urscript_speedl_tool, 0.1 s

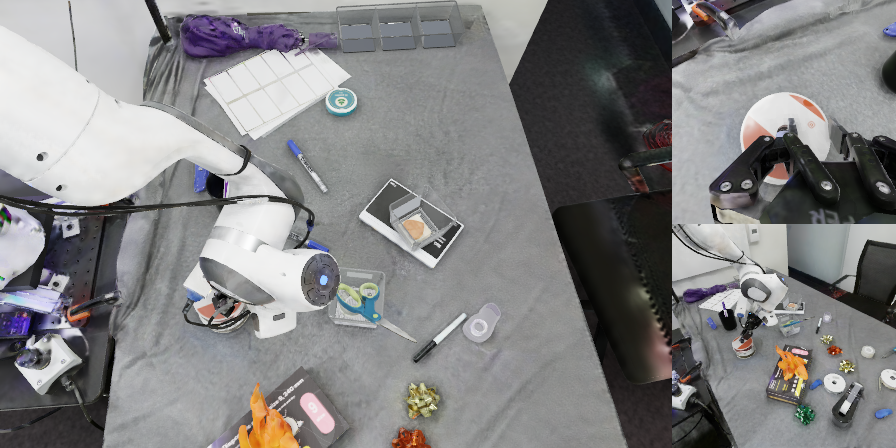R -210 828 296, -56 78 28, 46 2 89, 41. Camera 894, 0 89 45, 100 0 0

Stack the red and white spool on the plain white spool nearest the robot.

speedl(in_tool([-0.007, 0.002, 0.009, 0.00, 0.00, 0.00]), a=5)
rq_move(251)
